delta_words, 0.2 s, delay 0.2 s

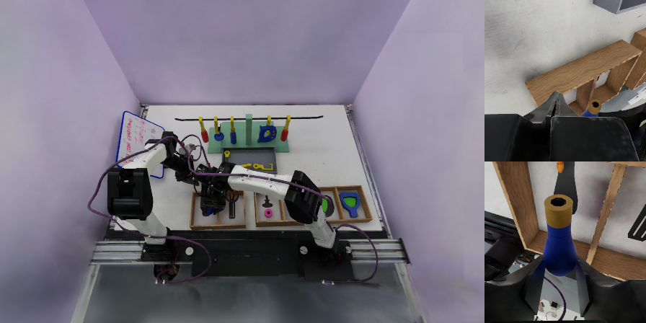R -138 862 299, -33 94 -3, 94 33 4, 35. L -200 873 425, 55 84 1, 84 -55 2, 0. Camera 950, -1 86 52, 100 1 0

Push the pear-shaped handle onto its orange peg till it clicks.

R left 16 down 4 near 3 tipaway 1 cw 1 tipright 2 close 35 L near 2 tipright 1
